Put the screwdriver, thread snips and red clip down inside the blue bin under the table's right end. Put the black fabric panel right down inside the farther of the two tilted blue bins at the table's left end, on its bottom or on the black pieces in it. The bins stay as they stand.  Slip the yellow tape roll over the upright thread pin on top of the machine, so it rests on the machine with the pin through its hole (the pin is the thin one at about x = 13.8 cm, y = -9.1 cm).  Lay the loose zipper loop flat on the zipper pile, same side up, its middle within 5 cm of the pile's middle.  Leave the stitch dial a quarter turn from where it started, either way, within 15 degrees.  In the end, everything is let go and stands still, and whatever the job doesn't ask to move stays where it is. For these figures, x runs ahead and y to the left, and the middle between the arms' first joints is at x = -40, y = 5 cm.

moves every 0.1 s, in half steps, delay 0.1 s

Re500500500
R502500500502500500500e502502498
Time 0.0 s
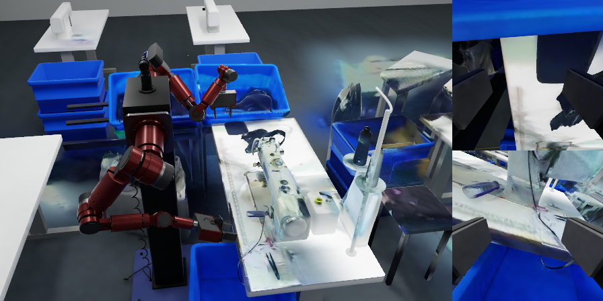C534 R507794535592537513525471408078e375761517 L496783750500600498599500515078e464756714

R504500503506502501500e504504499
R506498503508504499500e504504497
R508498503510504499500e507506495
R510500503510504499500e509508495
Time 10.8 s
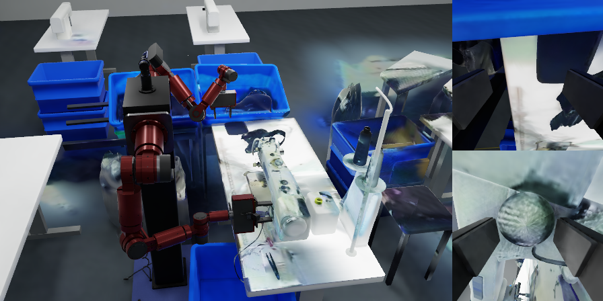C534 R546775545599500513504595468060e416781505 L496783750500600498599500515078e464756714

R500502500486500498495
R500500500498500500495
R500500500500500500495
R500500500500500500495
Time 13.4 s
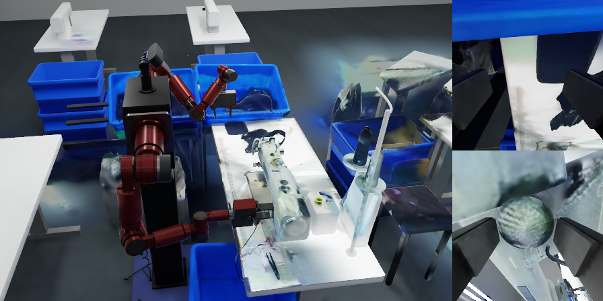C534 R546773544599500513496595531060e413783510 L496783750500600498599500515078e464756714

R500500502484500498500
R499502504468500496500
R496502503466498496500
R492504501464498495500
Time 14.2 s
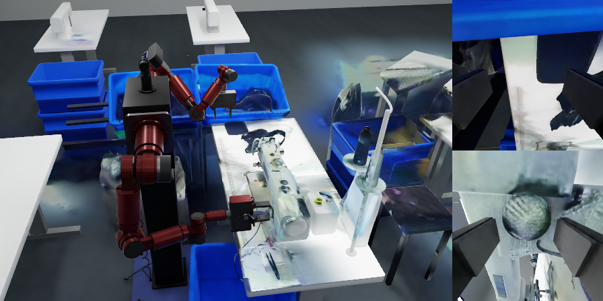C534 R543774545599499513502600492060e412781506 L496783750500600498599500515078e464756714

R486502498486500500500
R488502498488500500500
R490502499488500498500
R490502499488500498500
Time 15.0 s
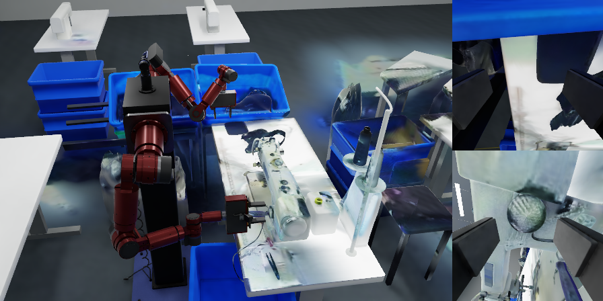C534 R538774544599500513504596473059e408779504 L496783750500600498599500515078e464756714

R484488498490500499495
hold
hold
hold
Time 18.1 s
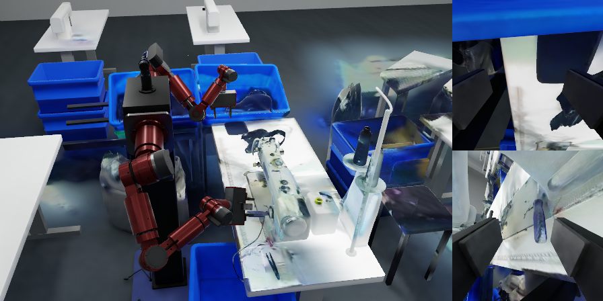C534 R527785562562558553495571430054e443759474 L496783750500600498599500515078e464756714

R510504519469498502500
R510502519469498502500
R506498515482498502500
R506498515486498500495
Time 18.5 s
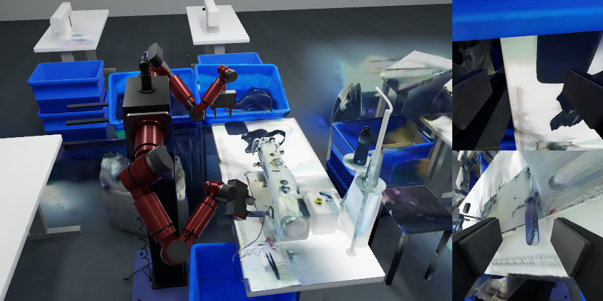C534 R528787565559571539493552415054e459762483 L496783750500600498599500515078e464756714

R505508511477500503495e550506545
R504504513480498501500
R504502515484498502500
R505506511482500502500
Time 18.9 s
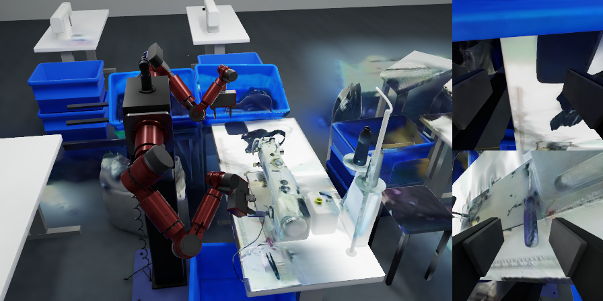C534 R529789567558577528493538408050e468763491 L496783750500600498599500515078e464756714

R505504511484498502500
R503502510486498502500
R503502508486500500500
R503504508488500500500
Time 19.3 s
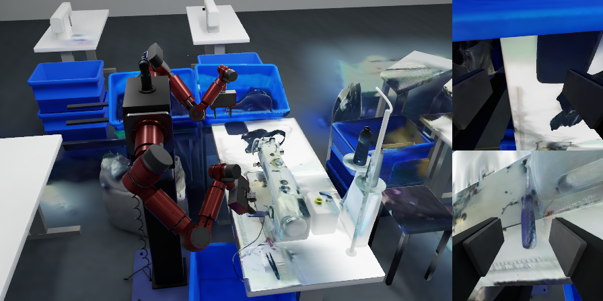C534 R529790568556581518493526404050e476761498 L496783750500600498599500515078e464756714

R501504508490498503500e530480516
R501502506490500503500e531476512
R506500501490500501500
R503502504492498501500
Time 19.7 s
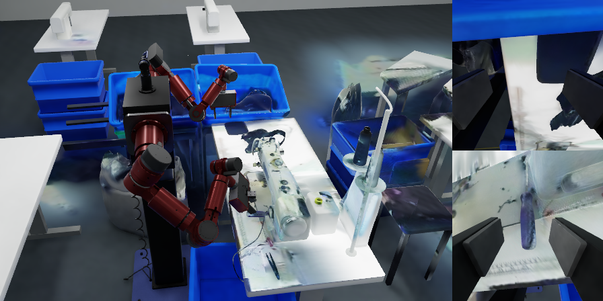C534 R530791569555583511493518402050e482758502 L496783750500600498599500515078e464756714

R501502504494500499500
R501502504494500499500
R500504502492500501500
R499502504492500501500
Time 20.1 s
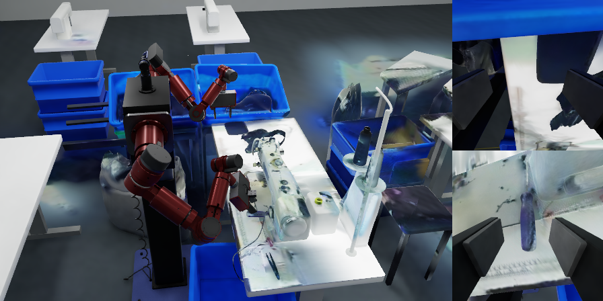C534 R530792570555584506493512401050e484757505 L496783750500600498599500515078e464756714

R501502504492500501500e516486514
R501502504492500501500e517486512
R504502503492500501500
R501502504494500501500
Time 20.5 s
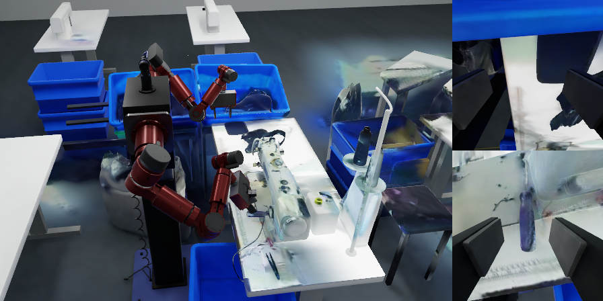C534 R530792570554584501493506400050e487755508 L496783750500600498599500515078e464756714

R501502504492498501500
R501502504492498501500
hold
hold
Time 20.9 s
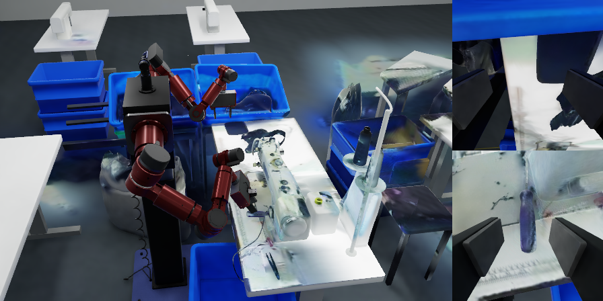C534 R530793571553585497494501400050e489755511 L496783750500600498599500515078e464756714

hold
hold
R506510499500500500495
R512520498500498500495
R513526496498496502500
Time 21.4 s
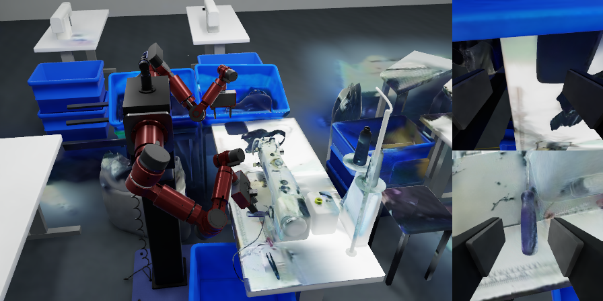C534 R532794571553584498494501400047e489755511 L496783750500600498599500515078e464756714

R513526494
R511520495500498500500
R510520497
R512522498
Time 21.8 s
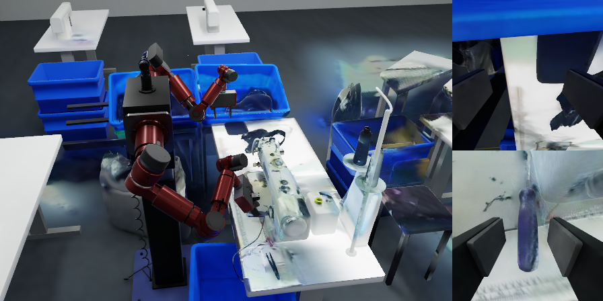C534 R534799571553585498497500400046e487756509 L496783750500600498599500515078e464756714

R512522498
R512522498
R506512497500500502467e505492495
R500504498500500502467e507490495
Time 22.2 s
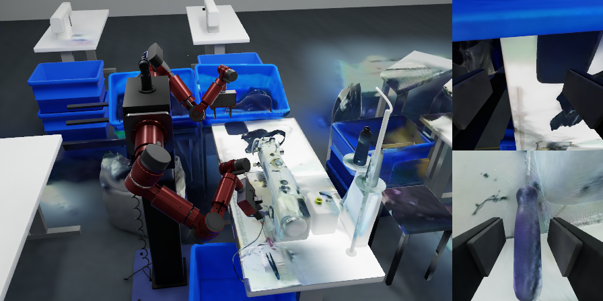C534 R537803571553585499497500400038e487757509 L496783750500600498599500515078e464756714

R502498498500500498483
R500500500500500500490
R498502500500500500490
R500500500500500500490
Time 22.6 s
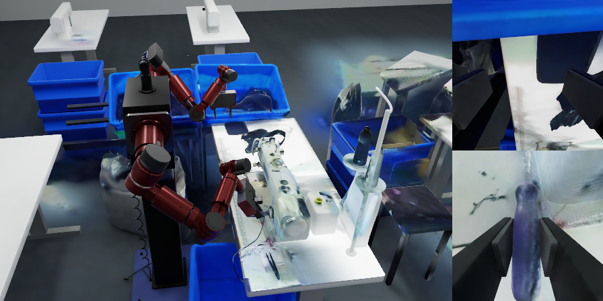C534 R537803570553585499497500400024e487755508 L496783750500600498599500515078e464756714

R485468494500492502490
R471436488498482500490
R474446484500474500490
R476464481500468502490
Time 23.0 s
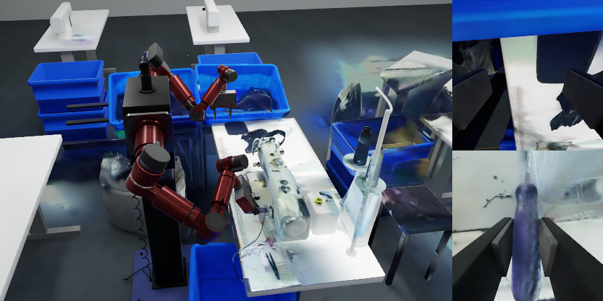C534 R533796569552585503507500400024e487753504 L496783750500600498599500515078e464756714

R477470475498470502490e472502454
R477472477500470500490e467508457
R472474482500468502490
R473474476498468502490
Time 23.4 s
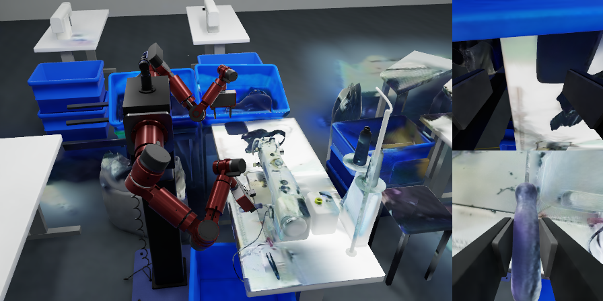C534 R527789565548586516533499406024e482752494 L496783750500600498599500515078e464756714

R475472476500468502490
R475472476500468502490e471498464
R477472477498470502490e471502472
R472474480499470504490
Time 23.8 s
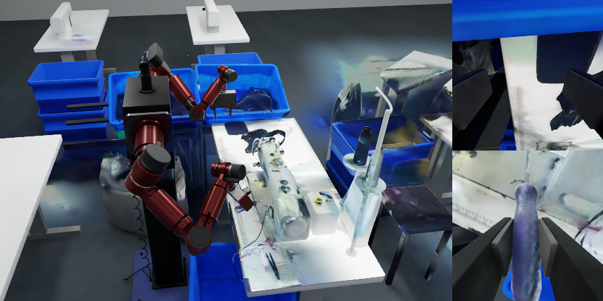C534 R521782561541587527557499418024e476750484 L496783750500600498599500515078e464756714

R475472478500468502490
R477472477498468502490
R475472478500468502490
R477472479500470502490
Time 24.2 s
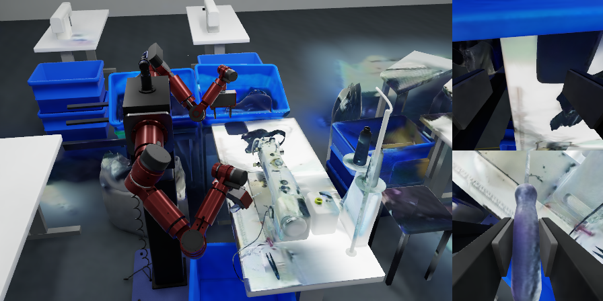C534 R515776557531588536576500435024e472747479 L496783750500600498599500515078e464756714

R488486486498484502490e492504497
R501496496e499510506
hold
hold
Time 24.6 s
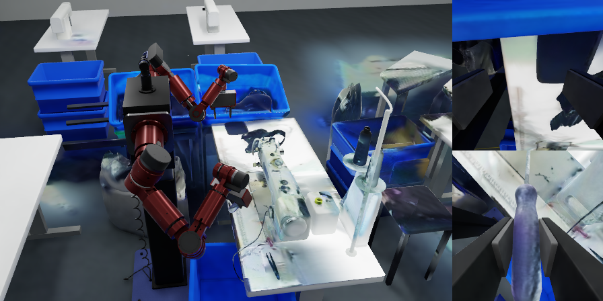C534 R512774555526589538583500444024e470747477 L496783750500600498599500515078e464756714

hold
R498502500e494502497
R492508497502498502490e487508494
R487518494503492504490e477514493
R483528492505490509490e467518490
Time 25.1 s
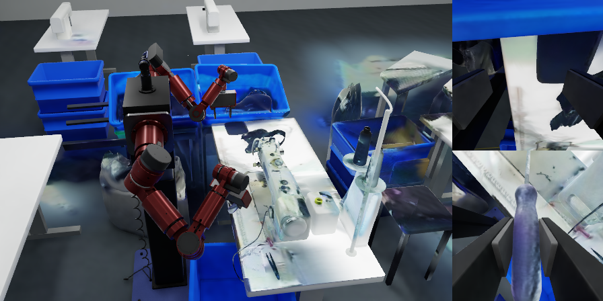C534 R511775555525588540584501445024e468748477 L496783750500600498599500515078e464756714

R478536487507488511490e459518487
R472542482507486511490e450520485
R467546475507486511490e444520484
R466548471509486511490e436516481
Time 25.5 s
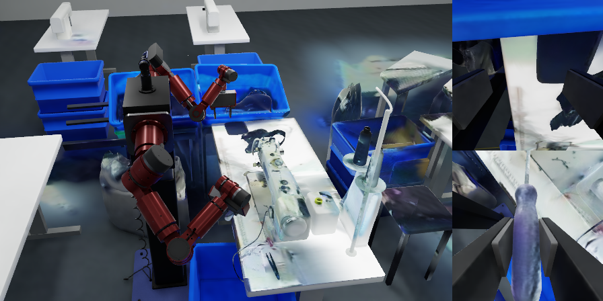C534 R507782552514588546589509455024e459752474 L496783750500600498599500515078e464756714

R462550467511486511490e430512481
R461552460511488510490e426506480
R460552454509490507490e424500480
R457552448507490505490e424492480
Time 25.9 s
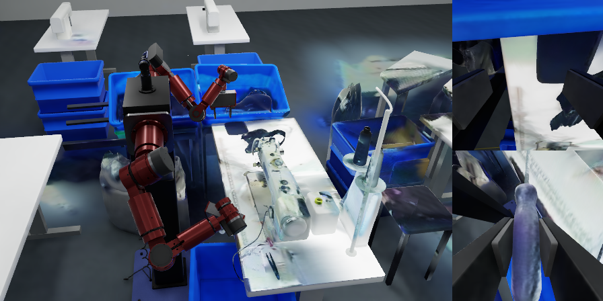C534 R499793544503584554593518467024e445754470 L496783750500600498599500515078e464756714

R457550444508492503490e426486480
R458548440506494503490e432480481
R458544438504494501490e438474484
R458540438502494500490e444472484
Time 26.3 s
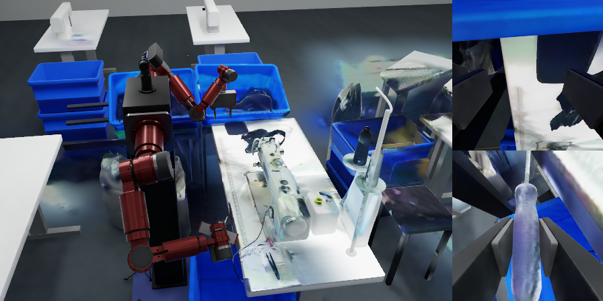C534 R491803532499581559595519475024e430751466 L496783750500600498599500515078e464756714

R460536440500496500490e451470487
R465530443500496498490e457470488
R468524449e467472492
R473520458498498500490e475476493
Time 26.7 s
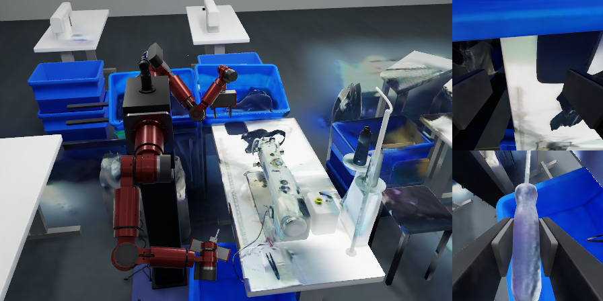C534 R484809520498580560596518479024e420745463 L496783750500600498599500515078e464756714

R480514469e480482495
R488508482498500500490e488490496
R495502493e496496499
hold
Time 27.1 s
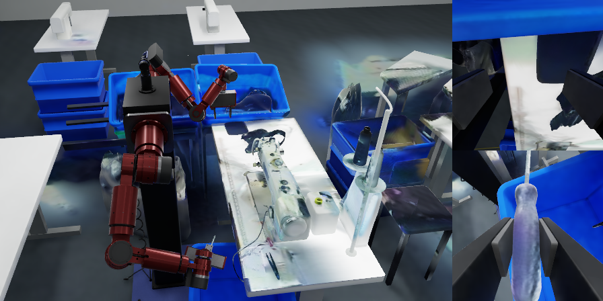C534 R480812514498581559596517479024e416742462 L496783750500600498599500515078e464756714

hold
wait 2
R504506497e502504502
R517522490499502496490e505516507
R533544482499506494490e506528513
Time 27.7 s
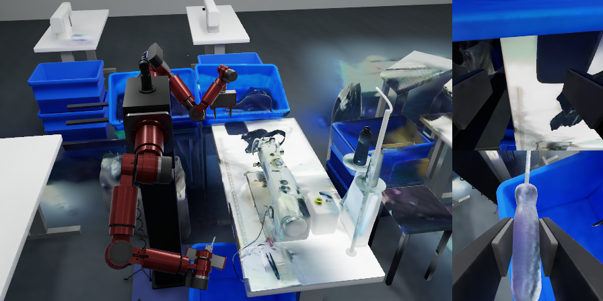C534 R481813513499581558596516479024e417743463 L496783750500600498599500515078e464756714

R541564477499510492490e513540520
R548580476499512492490e517550526
R548594476497510492490e526558532
R547604480495508491490e533560537
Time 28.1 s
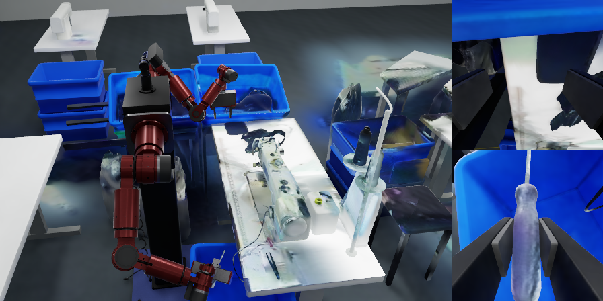C534 R490829507508582556596510472024e420752467 L496783750500600498599500515078e464756714

R542610487495506493490e541560542
R537612495495504495490e546558547
R530610504492500497490e550554549
R524602513492496499490e552546547
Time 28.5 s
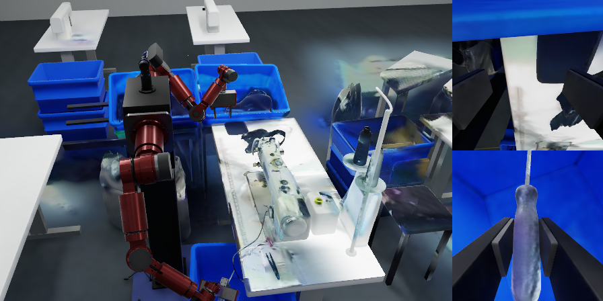C534 R498853504514585551595503469024e428764476 L496783750500600498599500515078e464756714

R518590519492494499490e550538545
R514576518492492499490e545530542
R508560519494492501490e540524536
R506540517496494501490e529516526
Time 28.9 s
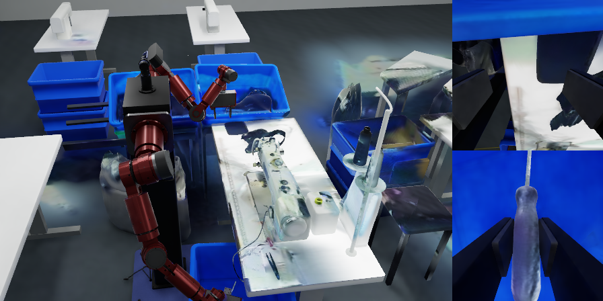C534 R501872506512588546596501473024e438772485 L496783750500600498599500515078e464756714

R505522511e516508516
R503508504e505502505
hold
hold
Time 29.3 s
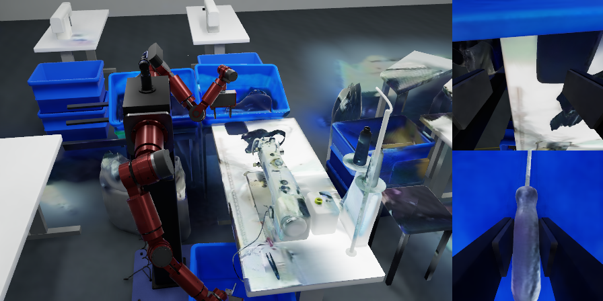C534 R502877508511589545597501475024e442774489 L496783750500600498599500515078e464756714

hold
hold
R500500500498500500520
R500500500498500500520
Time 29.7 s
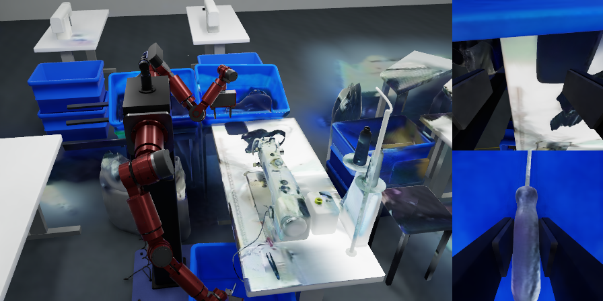C534 R502877508511589545597501475029e442773489 L496783750500600498599500515078e464756714

R498500500500498500508
hold
hold
hold
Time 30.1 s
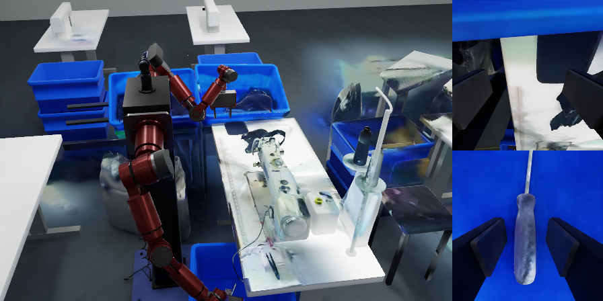C534 R502877508511589545597501476043e441773488 L496783750500600498599500515078e464756714

R491456489
R485412480
R476404469
R476404469
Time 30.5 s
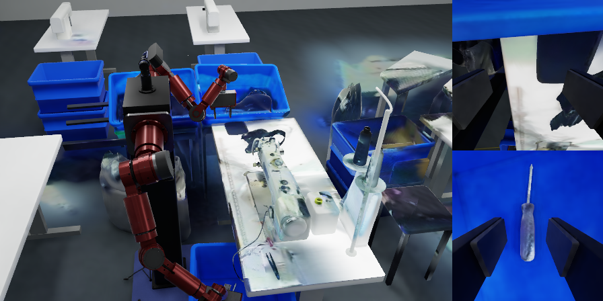C534 R500864506511589545597501476043e435768481 L496783750500600498599500515078e464756714

R480402471
R483402474
R489400474498494500500
R491400477496492499500
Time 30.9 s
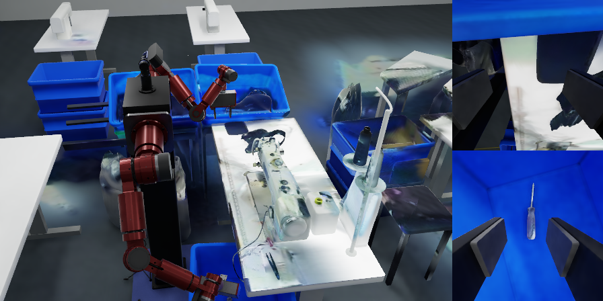C534 R497842501510589545597501477043e427756470 L496783750500600498599500515078e464756714

R499398478496492499500
R501398480496490499500
R507398481496488497494
R507398481496488497494
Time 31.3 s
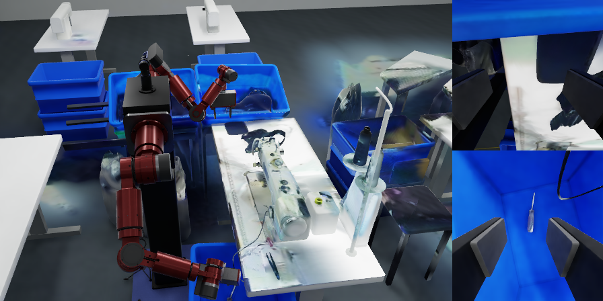C534 R496820498507589544599501484041e425744462 L496783750500600498599500515078e464756714

R509396481496490497495
R506396483496488499500
R508396483496488499500
R510396483496490497500
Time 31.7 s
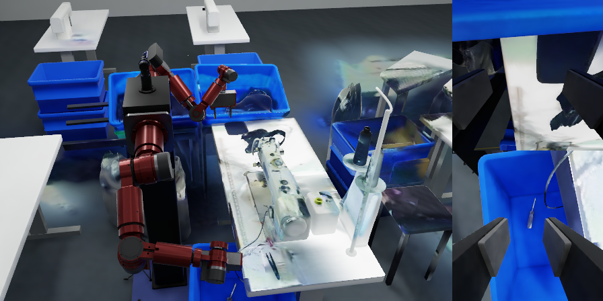C534 R496798494502590543600501493036e428734458 L496783750500600498599500515078e464756714

R510442489498494498500
R507486495
hold
hold
